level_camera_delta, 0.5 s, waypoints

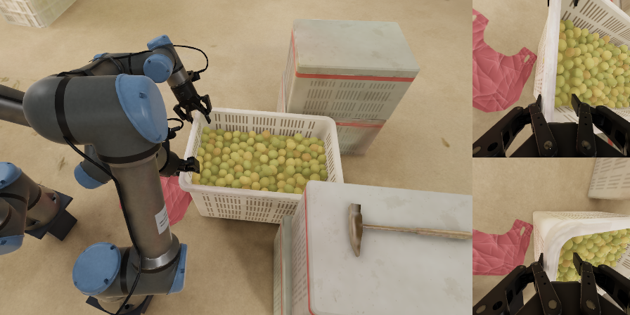R -128 794 715, 38 88 -29, 92 -39 0, 56. L -151 784 492, 38 87 31, 92 -40 0, 56. Camera 1073, 0 82 57, 100 0 0

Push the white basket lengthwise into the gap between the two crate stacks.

R505498501500500499501 L499507503
